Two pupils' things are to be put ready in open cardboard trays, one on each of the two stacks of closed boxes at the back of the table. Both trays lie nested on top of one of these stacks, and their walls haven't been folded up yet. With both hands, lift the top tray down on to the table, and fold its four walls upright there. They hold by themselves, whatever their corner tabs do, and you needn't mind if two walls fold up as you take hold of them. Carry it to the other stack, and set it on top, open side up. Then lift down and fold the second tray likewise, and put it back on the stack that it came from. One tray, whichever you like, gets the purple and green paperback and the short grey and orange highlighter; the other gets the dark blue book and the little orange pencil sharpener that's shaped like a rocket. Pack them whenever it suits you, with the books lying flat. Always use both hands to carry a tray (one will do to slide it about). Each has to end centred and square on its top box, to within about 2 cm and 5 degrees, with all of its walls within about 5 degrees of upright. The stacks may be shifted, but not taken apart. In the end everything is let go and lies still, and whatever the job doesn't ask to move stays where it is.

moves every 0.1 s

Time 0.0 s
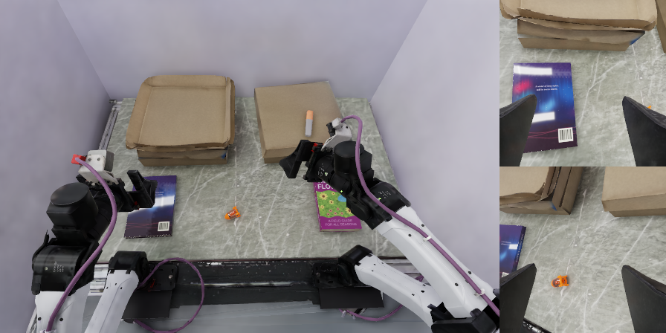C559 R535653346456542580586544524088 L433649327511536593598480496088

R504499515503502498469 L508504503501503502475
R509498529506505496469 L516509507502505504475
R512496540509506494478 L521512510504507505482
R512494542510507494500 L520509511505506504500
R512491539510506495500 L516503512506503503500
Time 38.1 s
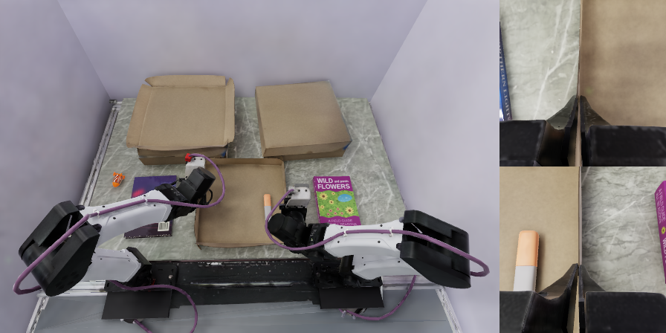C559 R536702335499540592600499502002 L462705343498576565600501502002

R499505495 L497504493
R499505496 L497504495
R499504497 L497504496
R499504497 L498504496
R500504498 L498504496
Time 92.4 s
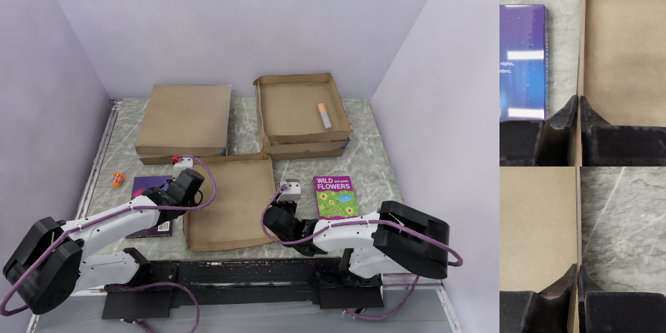C559 R527704339490542590599508507002 L452702342488573567599508508003

R508503508501501495499 L509491514502502497498
R508504507501501494499 L509491513502503497498
R508504506501501494499 L509491513502503497498
R508504502500501494499 L509491508503503497498
R508504497500501494499 L510491504503503497498
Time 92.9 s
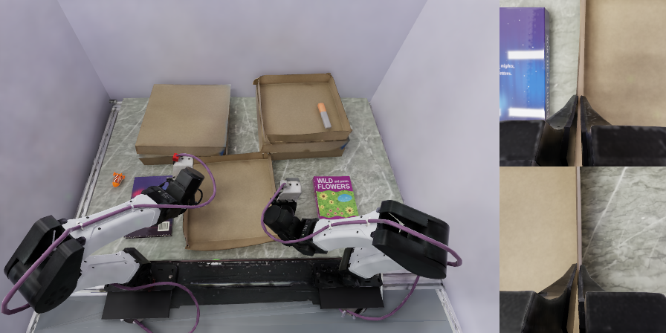C559 R527704340490542590599508507002 L451702343488573567599508508003

R510505494500501494499 L511492501503503496498
R512505493500502493499 L511492499503502496498
R512505492500502493499 L511493498502503496498
R514506493500502492499 L513494498502503494498
R516507494500502491499 L515495500502503493498
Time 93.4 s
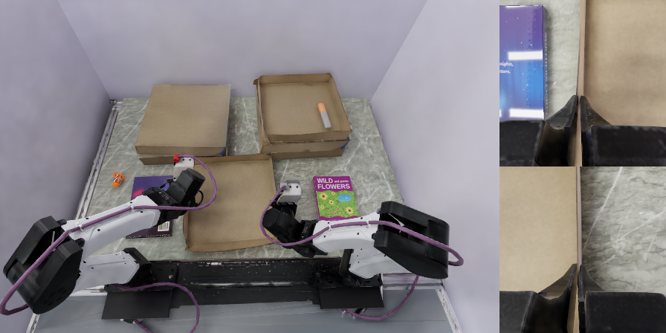C559 R527704338491542590600507506002 L452702342489573567599509507003

R517508495500502490499 L516496501503502492498
R519509495500502489499 L517497502503502491498
R519509496499502490499 L517497502502502491498
R518509497499502490499 L516497502502502491498
R518508497500501490499 L516497502502502491498
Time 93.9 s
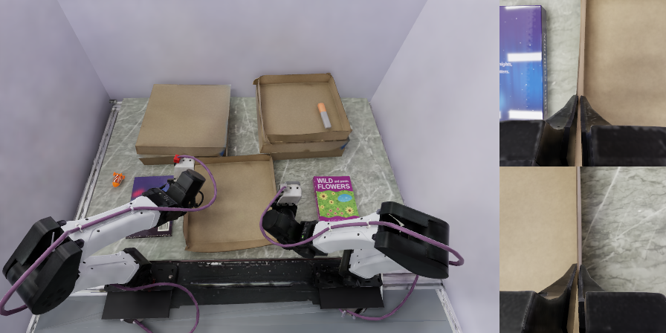C559 R527704337492542590600507506002 L452702342489573568599508507003

R518508497500501490499 L516497501502502491498
R518508497500501490499 L516497502502502491498
R518508497500501490499 L516497502502502491498
R518508497500501490499 L516497502501502491498
R517508497500501490499 L516497502501502491498
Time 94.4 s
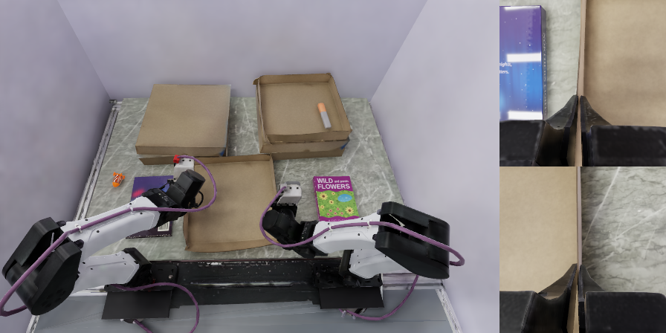C559 R527704337492542590600507506002 L452702342489572568599508507003

R517508498500501490499 L516497502501502492498
R516508498500502491499 L515497501501502492498
R514507499499502492499 L513497502501502493498
R509504500499501495499 L507497502501501496499
R505503500 L503497502
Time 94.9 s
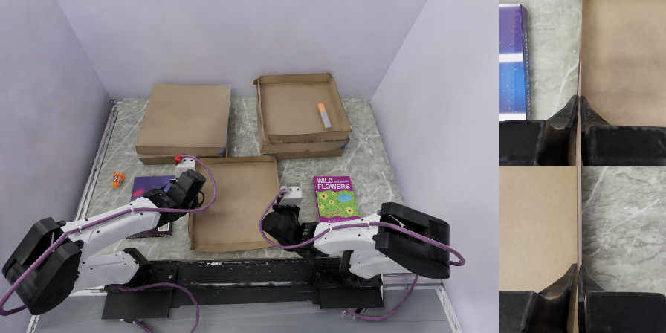C559 R531706337496542591600499505002 L457702342496573568600500505002

R502502500 L499497501
R500502500 L498498501
L497498501
L497498501
L497498501
L498498501
L498498501
L498498501
L498498501
L498499501
L498499501
L498499501
L498499501
L498499501
hold
